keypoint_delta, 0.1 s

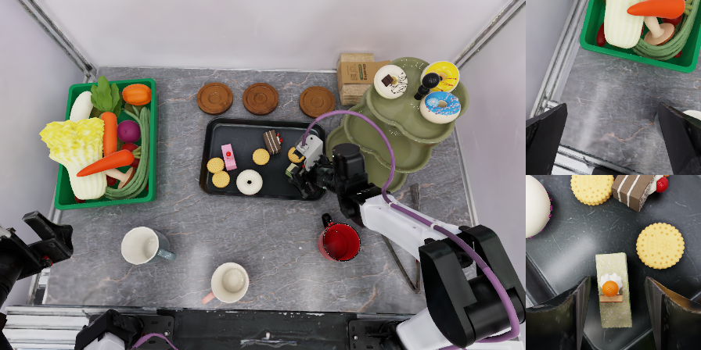R 101 743 250, -62 58 52, 65 2 76, 57. L -417 543 54, -26 62 74, 94 0 33, 92. Camera 766, 0 95 31, 100 0 0

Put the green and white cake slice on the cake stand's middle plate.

R498495504503498508498495501 L500500500
